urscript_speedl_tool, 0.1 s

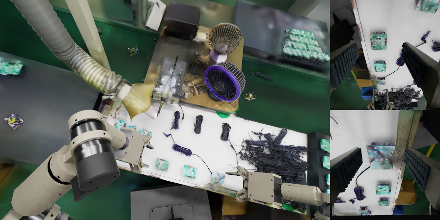R 312 658 -26, -37 93 8, -23 0 -97, 53. L 1 586 57, 36 93 -9, 24 0 97, 55. Camera 703, 9 93 37, 99 -10 0

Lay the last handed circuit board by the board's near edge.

speedl(in_tool([0.043, -0.038, -0.181, 0.00, 0.00, 0.00]), a=5) # right
rq_move(73) # right
speedl(in_tool([0.000, 0.000, 0.000, 0.00, 0.00, 0.00]), a=5) # left
rq_move(65) # left
